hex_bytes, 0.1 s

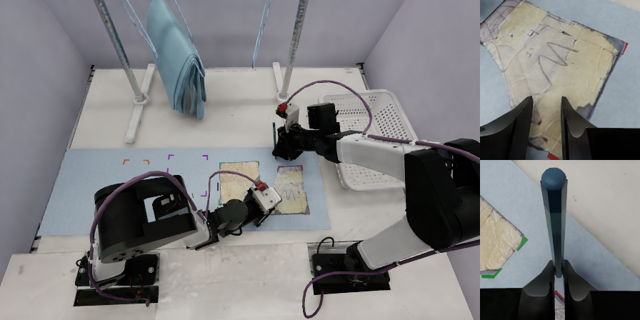R 132 644 354, -63 66 39, 68 25 69, 7. L 115 670 194, 83 26 50, 52 -1 -85, 24. Camera 692, 2 90 44, 100 -3 0

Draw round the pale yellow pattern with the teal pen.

7B07B17CD8177AB817FFF800800800800800800BCE
